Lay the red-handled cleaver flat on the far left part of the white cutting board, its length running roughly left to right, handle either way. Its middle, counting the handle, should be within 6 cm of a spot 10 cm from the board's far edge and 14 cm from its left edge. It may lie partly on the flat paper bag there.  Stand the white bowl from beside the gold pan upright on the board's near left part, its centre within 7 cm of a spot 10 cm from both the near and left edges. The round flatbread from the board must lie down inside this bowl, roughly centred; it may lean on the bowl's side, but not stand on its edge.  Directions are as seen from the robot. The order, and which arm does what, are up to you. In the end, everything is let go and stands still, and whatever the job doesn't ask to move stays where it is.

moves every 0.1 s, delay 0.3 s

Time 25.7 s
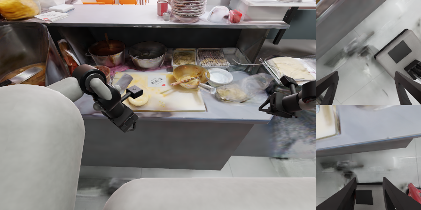C546 R607618358476584548594533489035e600591266 L472618342519596521574500433076e416557274

B519498500
B519498500
B519498500
B519499500
B519499500
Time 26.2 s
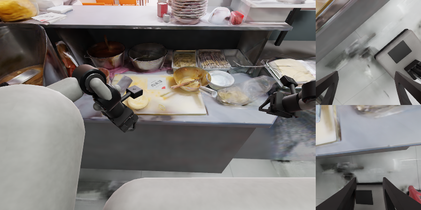C546 R607618358476584548594533489035e600591266 L472618342519596521574500433076e416557274

B519499500
B519499500
B519499500
B519499500
B520499500
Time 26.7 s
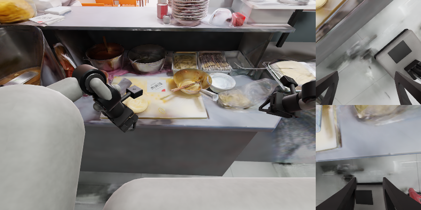C546 R607618358476584548594533489035e600591266 L472618342519596521574500433076e416557274

B520499500
B519499500
B519499500
B519499500
B519499500
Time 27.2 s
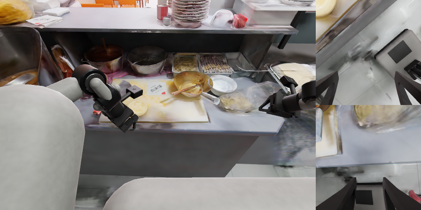C546 R607618358476584548594533489035e600591266 L472618342519596521574500433076e416557274

B519499500
B519499500
B519499500
B519499500
B519499500
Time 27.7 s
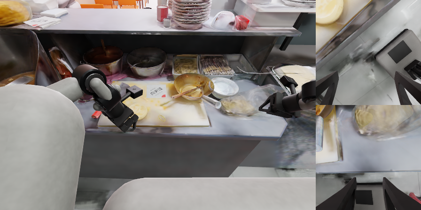C546 R607618358476584548594533489035e600591266 L472618342519596521574500433076e416557274

B519499500
B519499500
B519499500
B519499500
B519499500
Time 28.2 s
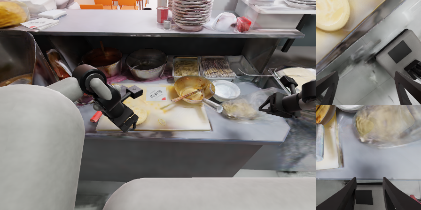C546 R607618358476584548594533489035e600591266 L472618342519596521574500433076e416557274

B519499500
B519499500
B519498500
B519498500
B519499500
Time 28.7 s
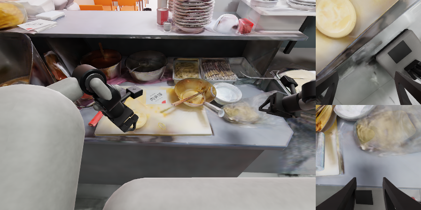C546 R607618358476584548594533489035e601591266 L472618342519596521574500433076e416557274

B519499500
B519499500
B519499500
B519499500
B519499500
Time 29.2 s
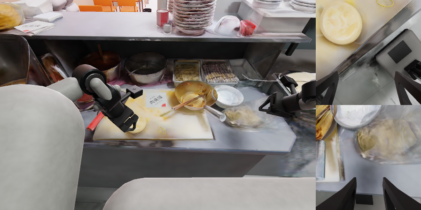C546 R607618358476584548594533489035e600591266 L472618342519596521574500433076e416557274

B519499500
B519499500
B519499500
B519499500
B519499500
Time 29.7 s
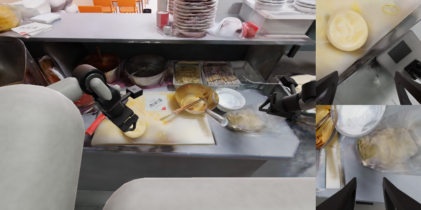C546 R607618358476584548594533489035e600591266 L472618342519596521574500433076e416557274

B519499500
B519499500
B519499500
B519499500
B519499500
